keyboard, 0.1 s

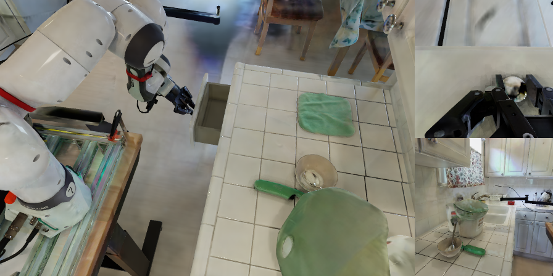R -61 964 790, 65 75 -12, 18 0 98, 33. Camera 831, 0 83 56, 100 0 0

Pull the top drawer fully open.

> a2 w1 x33
